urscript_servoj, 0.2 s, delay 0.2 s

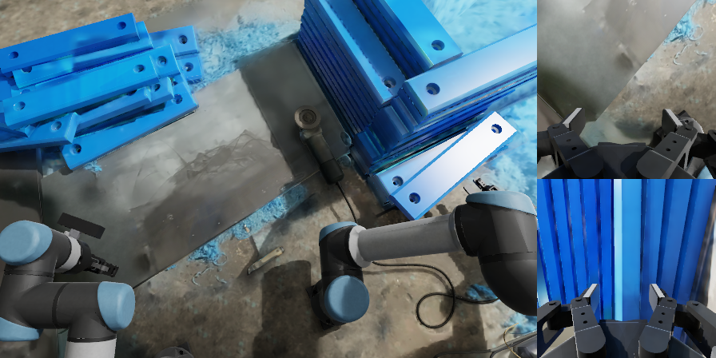R joints -292 -49 90 -48 -31 -85, 146 -826 94, 99 16 -6, -6 -1 -100, 56. L joints -204 -118 113 -84 -90 18, 318 279 306, -2 1 -100, -67 -74 1, 85. Camera 66 -71 1209, 30 -13 -94, -39 -92 0
servoj([-5.0981, -0.8484, 1.5678, -0.8320, -0.5480, -1.4793]) # right
rq_move(87) # right
servoj([-3.5536, -2.0512, 1.9736, -1.4702, -1.5675, 0.3172]) # left
rq_move(0) # left

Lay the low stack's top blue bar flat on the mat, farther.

servoj([-5.0944, -0.8208, 1.5507, -0.7857, -0.5426, -1.5225]) # right
rq_move(86) # right
